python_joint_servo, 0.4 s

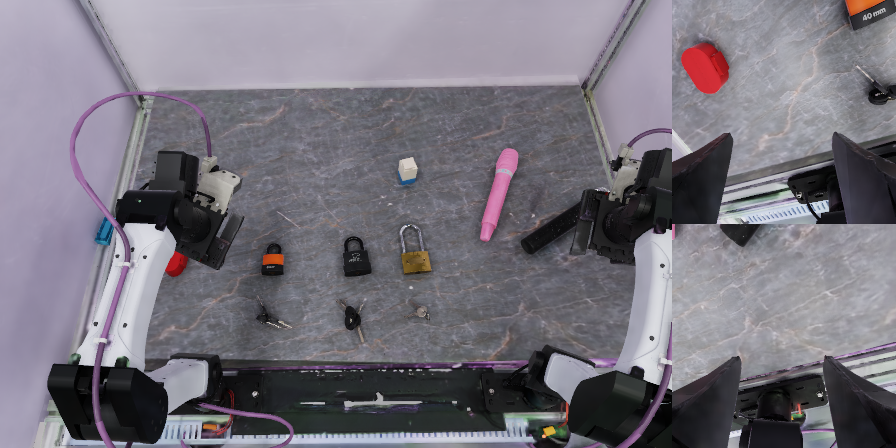R joints -22 64 69 -71 -3 -6, 198 -378 199, 40 -11 -91, -26 -96 0, 61. L joints -3 68 65 -66 1 23, 226 302 169, 34 -5 -94, -42 -90 -11, 71. Camera -160 37 979, 47 3 -88, 0 -100 -3
right.servo_j([-0.377, 1.112, 1.205, -1.242, -0.045, -0.097])
right.gripper.move(0.061)
left.servo_j([-0.055, 1.188, 1.133, -1.157, 0.019, 0.394])
left.gripper.move(0.071)

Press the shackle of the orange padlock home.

right.gripper.move(0.060)
left.servo_j([0.257, 1.120, 1.196, -1.234, 0.019, 0.143])
left.gripper.move(0.070)
